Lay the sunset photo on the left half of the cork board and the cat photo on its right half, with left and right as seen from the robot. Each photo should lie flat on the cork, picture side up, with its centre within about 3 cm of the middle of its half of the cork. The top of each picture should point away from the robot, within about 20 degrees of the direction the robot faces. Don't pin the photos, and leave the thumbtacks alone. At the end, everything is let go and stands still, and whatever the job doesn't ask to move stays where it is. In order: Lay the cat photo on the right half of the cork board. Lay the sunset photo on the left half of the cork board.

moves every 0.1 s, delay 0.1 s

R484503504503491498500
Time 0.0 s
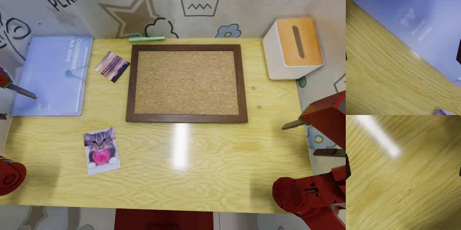C576 R587614263500600500571500430094e558589231 L382612289499600501577500564094e396585246

R470507507505482496500
R452508509508474494500
R441508510510469494500
R436506507510468495500e480514461
R436505505511469496500e492515464
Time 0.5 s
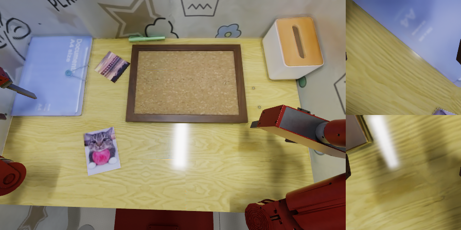C576 R564616269505598517594501466094e545593219 L382612289499600501577500564094e396585246

R437504503511470497500
R436502501510471498500
R436500498510472500500e501509476
R436499495510474501500e509511482
R438500493510475502500
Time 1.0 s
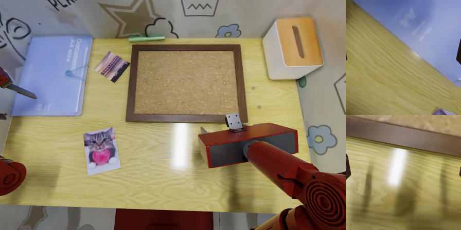C576 R529615272493592539598499521094e541598203 L382612289499600501577500564094e396585246

R437499491510476503500
R438499489509478504500e511508491
R438499487508478505500e516509499
R440500485508478506500
R439500484508480507500
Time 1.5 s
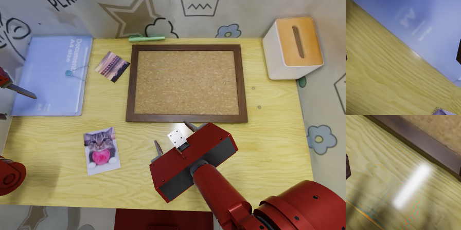C576 R494613268466582547580499560094e544601197 L382612289499600501577500564094e396585246

R439502481507481508500e514506501
R440502480507481509500e517506508
R442503480506482509500
R442504477505483509500
R454505480504487508500
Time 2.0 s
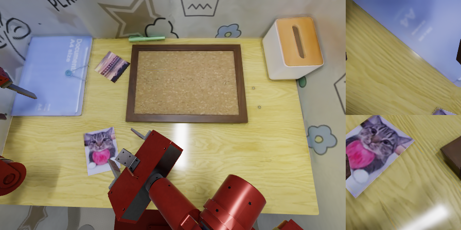C576 R460612258437567540554500584094e549604196 L382612289499600501577500564094e396585246

R463506484503490507500e510502512
R482505492501495503500e509501514
R499505499
R502504501
R502504500
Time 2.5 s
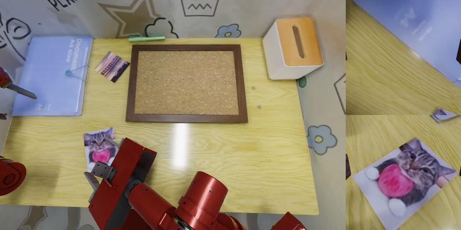C576 R446612252427559534543501590094e551604198 L382612289499600501577500564094e396585246

R503504500
R503504501
R501503501
R501502500
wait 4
R492511505500500500487
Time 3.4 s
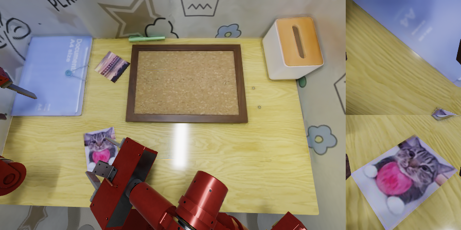C576 R446613253427560534543501590094e551604198 L382612289499600501577500564094e396585246

R484522509501500500487
R480533511501501500495
R478541512e501498511
R487528507e505499513
R497515502
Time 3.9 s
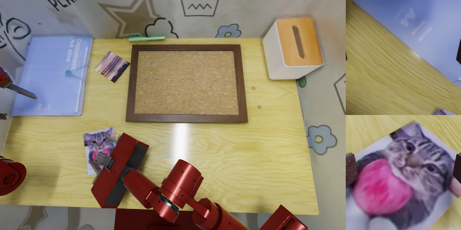C576 R438628258428560535544500590083e551604200 L382612289499600501577500564094e396585246

R500509500
R500508500
R500505497500499500500e507500509
R499502496500497500500e508500513
R498502491500493500500
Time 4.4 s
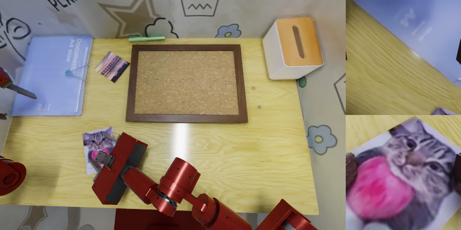C576 R437630258427558535544500590082e553604204 L382612289499600501577500564094e396585246

R496502486500491500500
R494502482500488500500
R492502479500486500500
R492502478501486501500
R492502478501486501500
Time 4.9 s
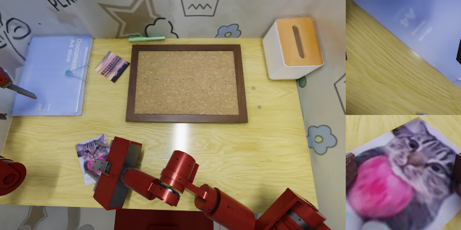C576 R433630250420557520524500597082e556603210 L382612289499600501577500564094e396585246

R492502478500485501500
R492502478500485501500
R493502477500486502500e494498500
R493502477500486502500e491499495
R493501476499486502500
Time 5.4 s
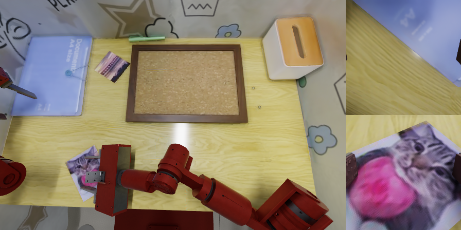C576 R428630238416554499498499600082e555601215 L382612289499600501577500564094e396585246

R493502477500485502500
R495501480500488502500
R496501483499490501500e489498495
R498500488500493501500e490499493
R499498491500495501500
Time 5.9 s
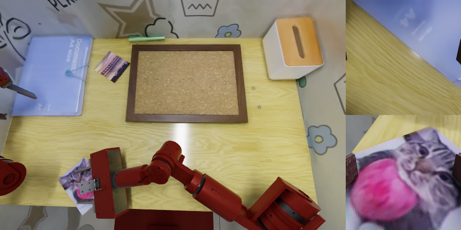C576 R425630229416551480477499597082e551599216 L382612289499600501577500564094e396585246

R500500496
hold
hold
hold
R501502496
R501502494
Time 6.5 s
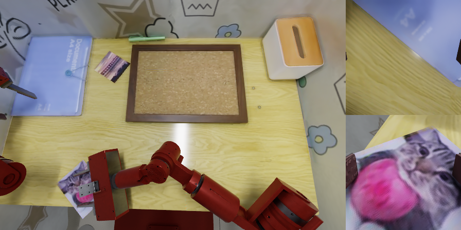C576 R425630227416550478474500597082e550599215 L382612289499600501577500564094e396585246

R500502489
R500501485
R501501486
R501502490e498504486
R504484492513503505491e511512477
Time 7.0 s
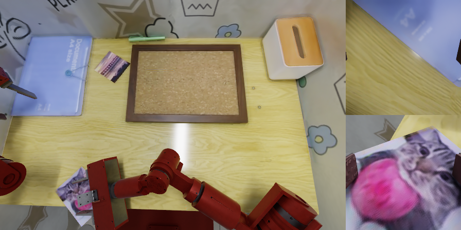C576 R425630221416550478474499597082e552601211 L382612289499600501577500564094e396585246

R507467492526505510491
R512475490535500511490
R515485486542496510493
R518494484545495507491e530513459
R519497483546495505493e529510453
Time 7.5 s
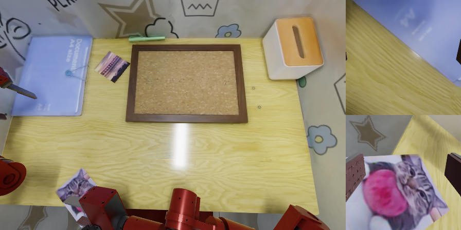C576 R430619215409541506478440577066e564607198 L382612289499600501577500564094e396585246

R521501480543498501491
R522502479544500499493
R518502481533501498493
R516503484523503497495e514492442
R509502492512502499500e506493461
